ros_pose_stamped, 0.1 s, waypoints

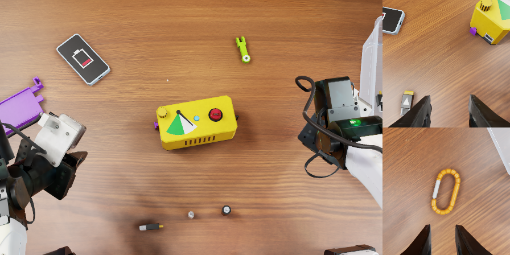R 265 -250 67, 28 -17 -94, -62 -79 -4, 20. L 223 234 152, 54 -35 -76, -54 -84 0, 30. Camera 19 35 906, 31 -2 -95, -1 -100 1
right_pose: {position: {x: 0.2654, y: -0.2496, z: 0.0668}, orientation: {x: 0.931, y: -0.326, z: 0.162, w: 0.037}}
right_gripper: {position: 0.0200}
left_pose: {position: {x: 0.2228, y: 0.2336, z: 0.1521}, orientation: {x: 0.900, y: -0.266, z: 0.331, w: 0.098}}
left_gripper: {position: 0.0300}

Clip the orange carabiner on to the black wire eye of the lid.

right_pose: {position: {x: 0.2667, y: -0.2633, z: 0.0529}, orientation: {x: 0.924, y: -0.338, z: 0.168, w: 0.058}}
right_gripper: {position: 0.0198}
left_pose: {position: {x: 0.2231, y: 0.2337, z: 0.1521}, orientation: {x: 0.903, y: -0.259, z: 0.329, w: 0.099}}
left_gripper: {position: 0.0297}
